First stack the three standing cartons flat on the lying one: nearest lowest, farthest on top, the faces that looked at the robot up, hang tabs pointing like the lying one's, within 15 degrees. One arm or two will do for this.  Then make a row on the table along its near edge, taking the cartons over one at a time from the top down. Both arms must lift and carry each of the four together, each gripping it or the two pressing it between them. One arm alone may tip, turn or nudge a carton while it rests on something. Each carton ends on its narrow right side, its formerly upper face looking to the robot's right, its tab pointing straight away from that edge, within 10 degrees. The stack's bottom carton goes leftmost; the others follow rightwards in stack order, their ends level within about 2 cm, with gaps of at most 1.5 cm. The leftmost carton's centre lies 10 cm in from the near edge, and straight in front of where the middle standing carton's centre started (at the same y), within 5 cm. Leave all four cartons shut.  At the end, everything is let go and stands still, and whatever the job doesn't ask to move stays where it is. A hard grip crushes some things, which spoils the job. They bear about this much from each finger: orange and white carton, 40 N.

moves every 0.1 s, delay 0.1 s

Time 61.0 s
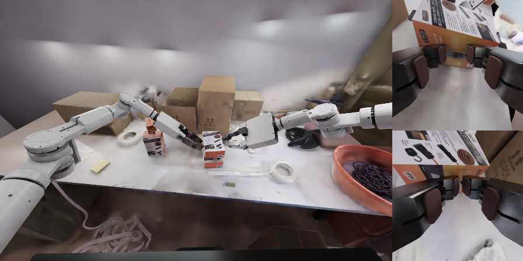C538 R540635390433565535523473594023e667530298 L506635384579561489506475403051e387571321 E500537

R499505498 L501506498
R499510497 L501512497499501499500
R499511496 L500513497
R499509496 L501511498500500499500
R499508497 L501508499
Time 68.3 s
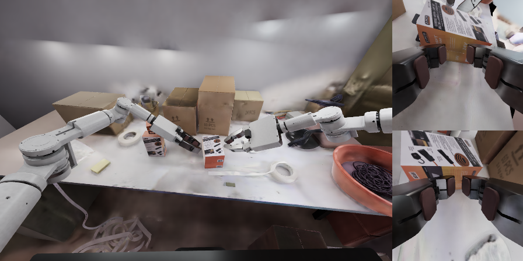C538 R543637388432565534523474594025e671533295 L503638382580559488505474404051e383574320 E500537

hold
hold
hold
hold
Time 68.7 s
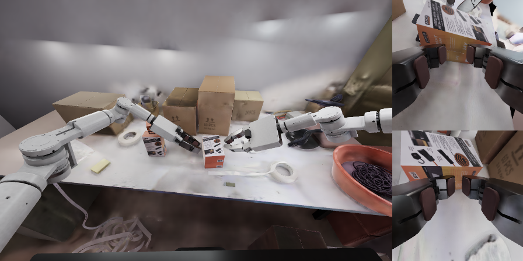C538 R543637388432565534523474594025e671533295 L503638382580559488505474404051e383574320 E500537

hold
hold
hold
hold
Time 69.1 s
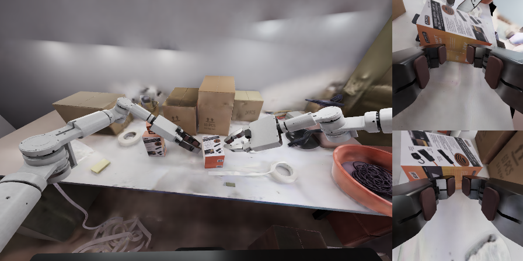C538 R543637388432565534523474594025e671533295 L503638382580559488505474404051e383574320 E500537

hold
hold
hold
hold
